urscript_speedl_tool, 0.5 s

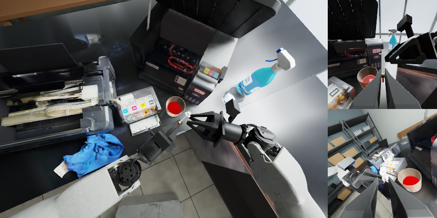R 122 391 81, -94 11 31, 32 50 80, 25. L 83 412 74, 72 2 69, 69 0 -72, 8. Base. Camera 535, 8 96 29, 100 -8 0

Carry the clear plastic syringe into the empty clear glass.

speedl(in_tool([0.000, 0.001, 0.026, 0.00, 0.00, 0.00]), a=5) # right
rq_move(186) # right
speedl(in_tool([0.000, 0.000, 0.000, 0.00, 0.00, 0.00]), a=5) # left
rq_move(255) # left
set_base([0.000, 0.000, 0.000])
